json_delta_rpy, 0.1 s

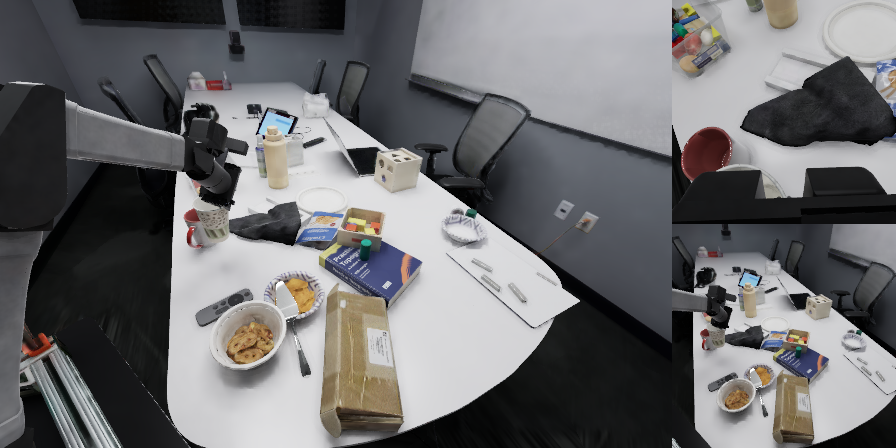R 483 277 192, 56 45 -70, 47 -86 -17, 5. Camera 163 -281 580, 67 45 -59, 58 -82 4

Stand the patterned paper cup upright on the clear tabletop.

{"arm": {"position": {"x": -8.4, "y": -6.6, "z": -7.5}, "rotation": {"roll": -0.5, "pitch": 0.2, "yaw": 0.0}, "grip": 0.03}}
